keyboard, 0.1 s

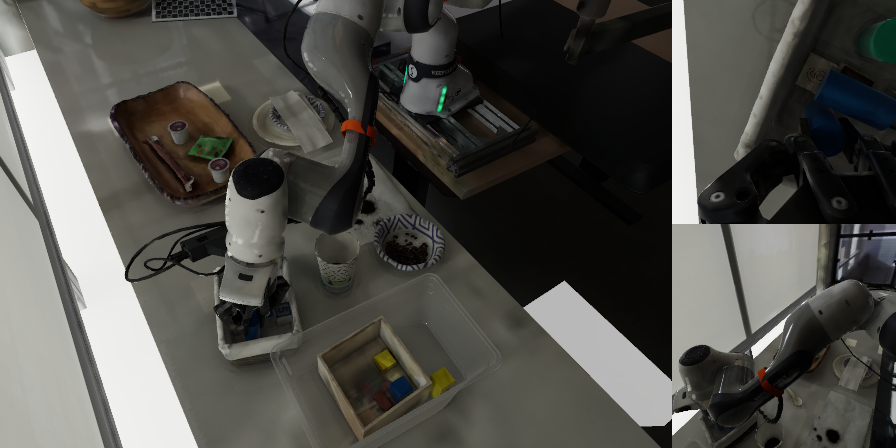R -153 803 453, -14 99 -9, 79 17 59, 29. Camera 871, 0 76 65, 100 0 0

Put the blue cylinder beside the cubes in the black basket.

> x29
